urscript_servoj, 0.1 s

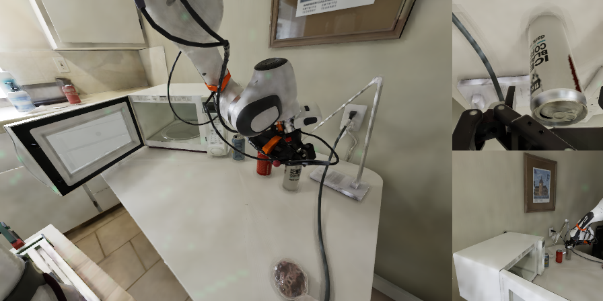R joints -22 28 -5 -118 15 175 -12, 616 -333 134, 40 -21 -89, 48 88 0, 89. Camera 92 -363 456, 75 43 -50, 47 -88 -5
servoj([-0.3838, 0.4913, -0.0858, -2.0649, 0.2558, 3.0548, -0.2072])
rq_move(0)

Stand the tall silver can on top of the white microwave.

servoj([-0.3930, 0.5244, -0.0767, -2.0350, 0.2580, 3.0614, -0.2115])
